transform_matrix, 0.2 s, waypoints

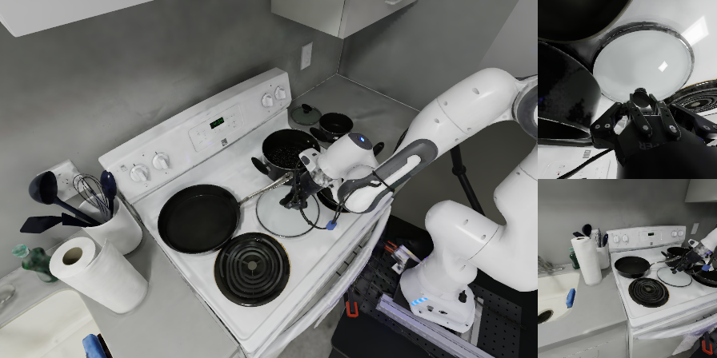R 503 35 53, 44 25 -86, -49 87 0, 39. Camera 258 527 832, 35 -53 -77, -83 -56 0
matrix: -0.751 -0.494 0.438 0.503 -0.428 0.870 0.246 0.035 -0.503 -0.003 -0.865 0.053; gripper: 0.039

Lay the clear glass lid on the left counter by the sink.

matrix: -0.757 -0.481 0.442 0.502 -0.416 0.876 0.242 0.036 -0.504 -0.001 -0.863 0.053; gripper: 0.000
